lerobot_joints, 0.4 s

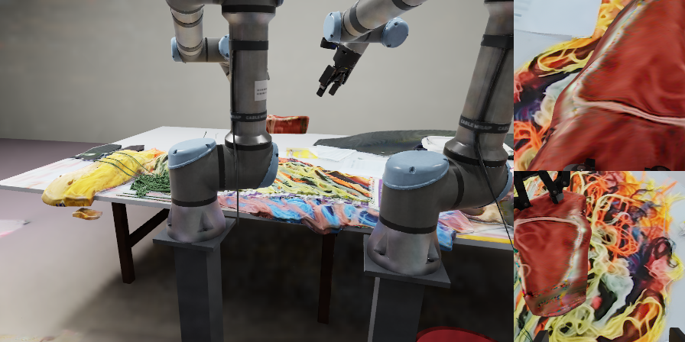R joints -59 -83 -109 -55 108 -33, 473 -21 316, 16 46 -87, 92 -38 -3, 88. L joints -64 -86 -115 -81 61 113, 461 179 210, 5 -51 -86, -100 -10 1, 32. Camera -728 -120 425, 92 26 -31, 27 -96 0
{"right_j1.pos": -58.7, "right_j2.pos": -83.1, "right_j3.pos": -109.4, "right_j4.pos": -54.6, "right_j5.pos": 108.2, "right_j6.pos": -32.6, "right_grip.pos": 100, "left_j1.pos": -64.3, "left_j2.pos": -85.6, "left_j3.pos": -114.8, "left_j4.pos": -81.4, "left_j5.pos": 61.2, "left_j6.pos": 112.7, "left_grip.pos": 36}

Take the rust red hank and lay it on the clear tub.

{"right_j1.pos": -53.6, "right_j2.pos": -93.7, "right_j3.pos": -108.2, "right_j4.pos": -46.3, "right_j5.pos": 117.8, "right_j6.pos": -49.6, "right_grip.pos": 100, "left_j1.pos": -64.3, "left_j2.pos": -85.6, "left_j3.pos": -114.8, "left_j4.pos": -81.4, "left_j5.pos": 61.2, "left_j6.pos": 112.7, "left_grip.pos": 0}
